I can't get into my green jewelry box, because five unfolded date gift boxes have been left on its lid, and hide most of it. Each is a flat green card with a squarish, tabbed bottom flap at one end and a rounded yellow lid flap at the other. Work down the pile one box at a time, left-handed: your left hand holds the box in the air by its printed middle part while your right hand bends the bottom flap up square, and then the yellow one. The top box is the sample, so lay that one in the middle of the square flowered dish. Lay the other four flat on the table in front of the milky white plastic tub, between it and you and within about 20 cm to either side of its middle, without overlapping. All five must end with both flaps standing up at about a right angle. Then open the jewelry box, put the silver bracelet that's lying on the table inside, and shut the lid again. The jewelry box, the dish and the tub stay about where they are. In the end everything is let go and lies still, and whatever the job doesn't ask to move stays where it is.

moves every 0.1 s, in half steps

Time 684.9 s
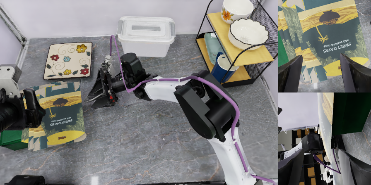C561 R453647322403514478514599498056 L424623305499567574600502499056

R473514489495500516500
R474508491495502512500
R476498495498502510500
R476494497500502508500
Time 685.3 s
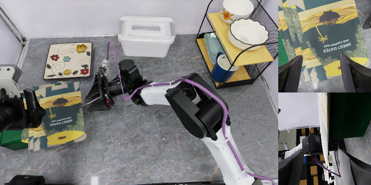C561 R451650320403509476510599496056 L424623305499567574600502499056

R474498499500504506500
R474500499498504504500
R474504499498504504500
R476504501
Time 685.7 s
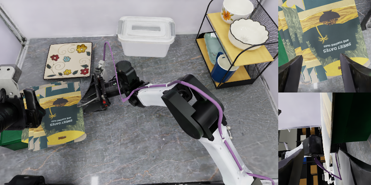C561 R447649319403507475508600497056 L424623305499567574600502499056

R482504503
R488502503
R492500504
R494500504
R494500504
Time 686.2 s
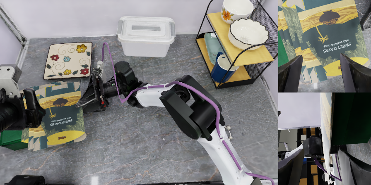C561 R446649319403506475507600496056 L424623305499567574600502499056

R494502504
R494502504
R496504502
hold
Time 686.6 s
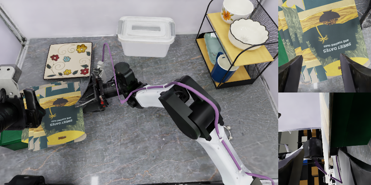C561 R445650319403506477507600495056 L424623305499567574600502499056

hold
hold
hold
hold
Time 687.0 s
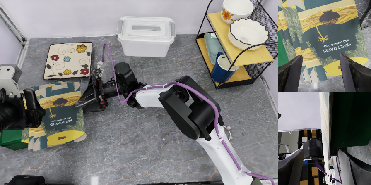C561 R445650319403506477507600495056 L424623305499567574600502499056

R500498500500500500460
R500498500500500500460
R500498500500500500460
R500498500500500500482
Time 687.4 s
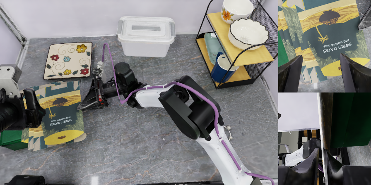C561 R445650319403506477507600496006 L424623305499567574600502499056

R500498500500500500489
hold
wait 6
R508480500 L521500523503502484500
R514458501 L542500546506504468500
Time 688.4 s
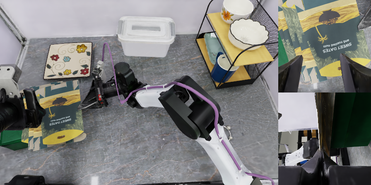C561 R445649320403505477506600496002 L424623305500567575600501499056

R514458501 L542498546505504470500
R538444502498504500499 L553496555508506460500
R562436501500506502499 L561488559510506456500
R564440501502506502499 L554484551512506461500
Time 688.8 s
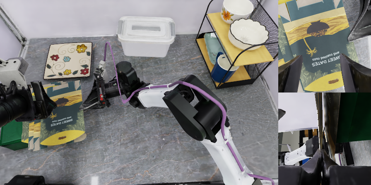C561 R449646318403507478509599493002 L431625312512566574599486497056

R578436512504508506499 L554480551512506459500
R586440510506508508499 L554480547510506458500
R598448501504508508499 L556482549508506456500
R602446501506508510499 L558482547506508456500
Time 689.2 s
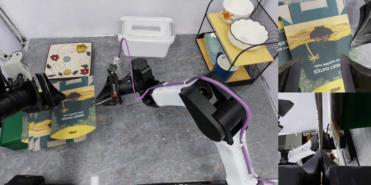C561 R460642321401507485509599491002 L437625318524562575595470495056

R602438501509506512499 L558482545506510456500
R600434499511506513499 L558478543506510456500
R602436495511504513499 L556478539506510456500
R602440493509504512499 L556476537504512456500
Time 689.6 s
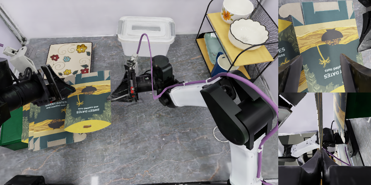C561 R474636323400505492506599491002 L444624323537557573588454492056

R603446491508504510499 L554476535504512456500
R603450491508504510499 L555474531502514456500
R603452489508504508499 L553476527502514456500
R601452487508504508499 L551476522502516456500
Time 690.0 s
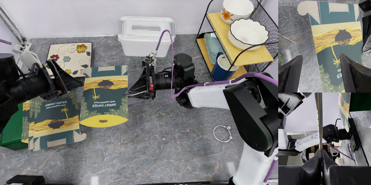C561 R489631324400502498502600491002 L451624328549551570578439490056

R601454485508504508499 L549476520500518456500
R599456485506502506499 L547474516500518458500
R599460483506502506499 L545472514498518458500
R571470481506500504499 L548474508496522456500
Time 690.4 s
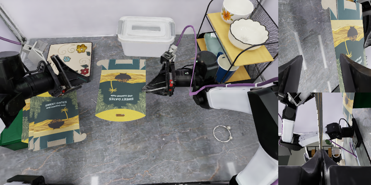C561 R503626325400500504499600493002 L457623330562543566565425488056

R543482478504496504499 L552474507492526452500
R517490477502492502499 L552478501488530449500
R509496478502494502499 L550476494489532447500
R507498478502494500499 L545476484486534449500
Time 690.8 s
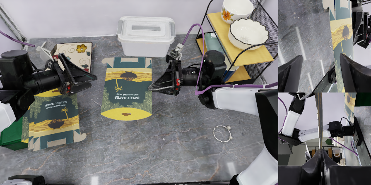C561 R506624325400499503498600493002 L463624331576534555547412489056

R507498480 L541474478486538451500
R507496482 L535474472484540453500
R505494488 L530478465484542455500
R502496494 L524484457482544459500
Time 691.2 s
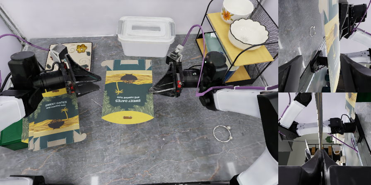C561 R507624323400498501498600494002 L468624329589521540526404493056

L518486451480546463500
R502504500 L520484453482548467500
R500504502 L524486453485548471500
L522486461491540478500
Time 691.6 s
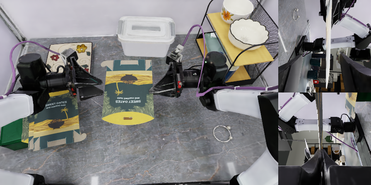C561 R507624322400498501498600495002 L470624326597511523511401500056

L524484467497534484500
L521482473501528488500
L521484479500524490500
L519488485500522490500
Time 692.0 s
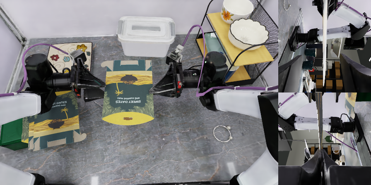C561 R507624322400498501498600494002 L473623323599506512506400501056

L519490489500520492500
L518488491502518492500
L516486491504518494500
L510484492504514494500
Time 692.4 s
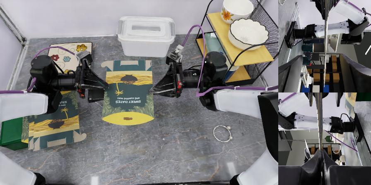C561 R507624322400499501498600494002 L476624322600503506503400502056

L506484496504510496500
L502484498506508498500
L502486498504508498500
L502486498504508498500
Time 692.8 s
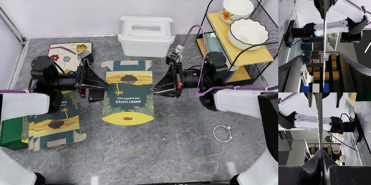C561 R507624322400499501498600494002 L476624322600502505502400502056

L502486498504506498500
L502488500504506500500
L500492502
L500496504
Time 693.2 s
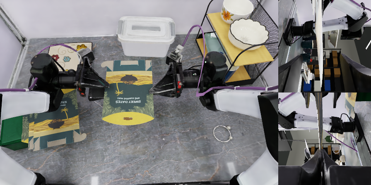C561 R507624322400499501498600494002 L477622322600502502502400500056

hold
hold
hold
hold
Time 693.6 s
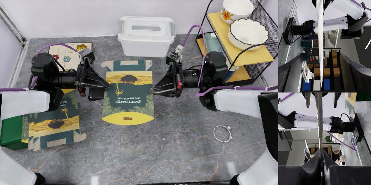C561 R507624322400499501498600494002 L477622322600502502502400501056

hold
hold
hold
hold
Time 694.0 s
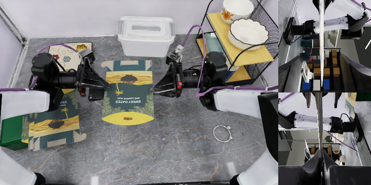C561 R507624322400499501498600494002 L477623322600502502502400501056

L500496500502498498460
L500496500502498498460
L500496500502498498460
L500500500500498500482
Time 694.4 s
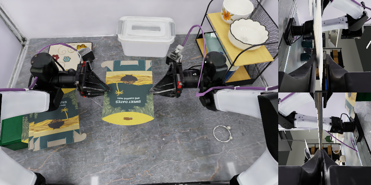C561 R507624322400498501498600494002 L477622322600501502502400499007

L500504500498500500488
L500504500
L500504500
L500504500
L500504500
L500504500
L500504500
L500504500
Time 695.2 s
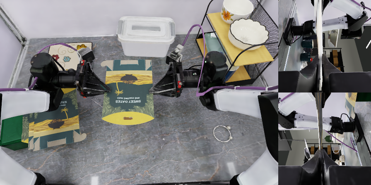C561 R507624322400498500498600495001 L477622322600501502501400499001

hold
hold
hold
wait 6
R500502500498500500540
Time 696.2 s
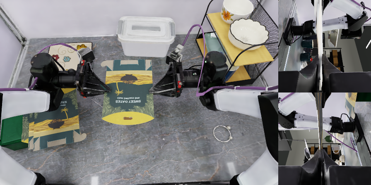C561 R507624322400498500498600495005 L477622322600501502501400499001

R500502500500500500540
R500500506506500500540
R500500510514500501540
R497500522528500501540
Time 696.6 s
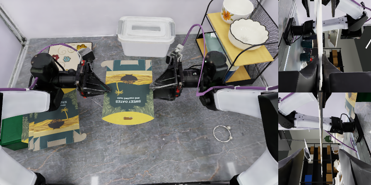C561 R507623323400498500498600497067 L477622322600501502501400500001

R496500532542500500528
R494504542550500500507
R496508544554500501500
R496514544554500499500
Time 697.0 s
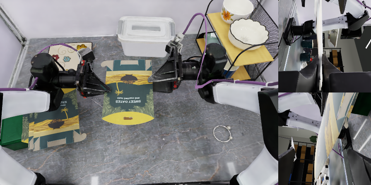C561 R505622328400497500497598519084 L477622322600501502501400500001

R496514544556502499500
R496512544558502499500
R496512546558500499500
R498516534542500498500
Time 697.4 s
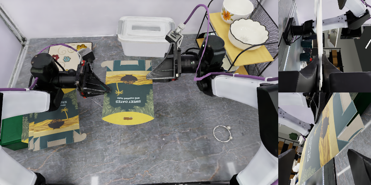C561 R504621334400497500497590544084 L477622322600501502501400500001

R498516532540500498500
R499516528536500500500
R499514530536500500500
R499512524528500499500
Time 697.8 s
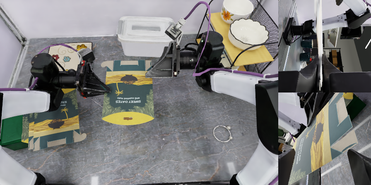C561 R504622338400497499497582558084 L477622322600502502502400500001

R501512522526500499500
R501510524526500499500
R501510526528500499500
R499510528528500499500
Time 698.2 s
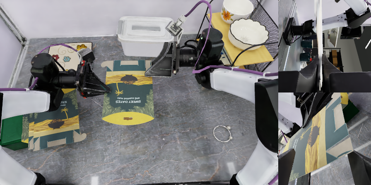C561 R504622340400497499497575566084 L477622322600502502502400500001

R501512522522500499500
R501512516514500499500
R502512510508500500500
R502512508
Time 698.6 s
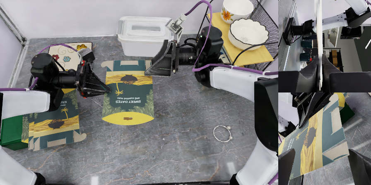C561 R503622342400497499497570571084 L477622322600502502502400500001

R502512508
R502510508
R502506506
R502502504
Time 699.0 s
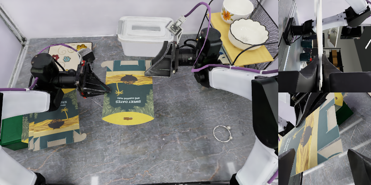C561 R504624342400497499498570571084 L477622322600502502502400500001

R500496502506500500500
hold
hold
hold
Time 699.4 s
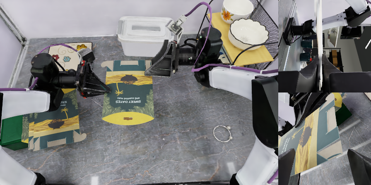C561 R504623343400497499498568573084 L477622322600502502502400500001

hold
hold
R500486492514498499500
R499470486530498497500
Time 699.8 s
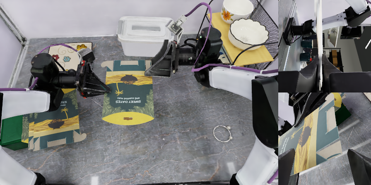C561 R504624343400498499498567575084 L477622322600502502502400500001

R499458478546498496500
R497442472556496497500
R498438464562496499500
R498450464560498499500
